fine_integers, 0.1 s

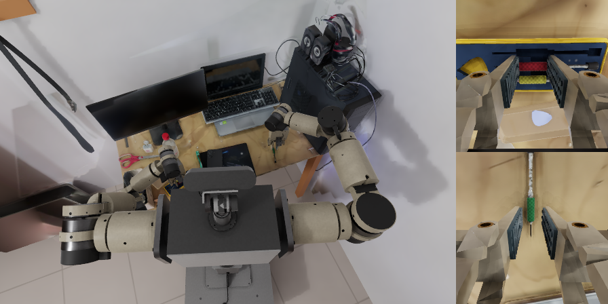R 490 -273 46, 0 0 -100, 0 100 0, 19. L 328 218 28, 0 0 -100, -58 81 0, 29. Camera -188 -18 1236, 49 -1 -87, -5 -100 -2
49001,-27291,4634,-60,31397,-15,1930,32764,21845,2835,-9554,29914,54,2862

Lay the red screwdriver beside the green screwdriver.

49012,-27290,4630,-46,31401,-3,1988,32759,21858,4004,-9554,29915,80,0
